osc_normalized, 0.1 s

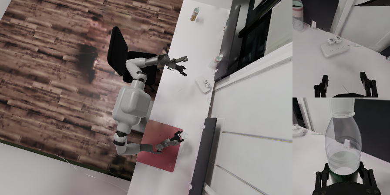R 506 -94 162, 76 63 -17, 64 -77 0, 60. L 360 481 263, 86 6 -50, 27 -89 38, 72. Camera 138 -68 1486, -5 16 -99, 96 29 0

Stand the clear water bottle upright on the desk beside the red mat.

[-0.023, -0.097, 0.002, -0.008, -0.004, -0.044, 0.45, -0.135, 0.092, -0.005, 0.009, 0.005, 0.038, -0.99]
